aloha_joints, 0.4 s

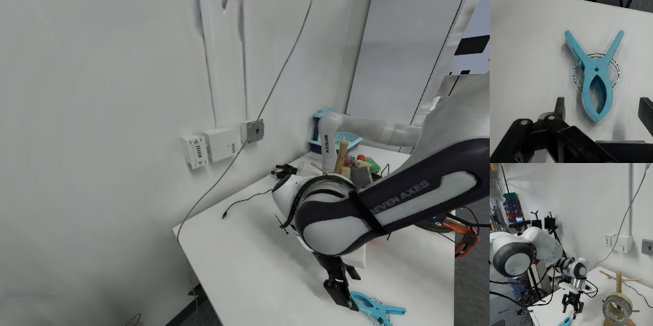R joints 0 63 13 -78 -15 100 4, 518 79 41, -61 -18 -77, -27 96 -1, 75. Camera 523 410 536, 70 -55 -45, -63 -77 -5
[0.003, 1.102, 0.233, -1.365, -0.270, 1.743, 0.061, 0.86]

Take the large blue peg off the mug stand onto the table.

[-0.005, 1.006, 0.254, -1.358, -0.248, 1.625, 0.054, 1.00]
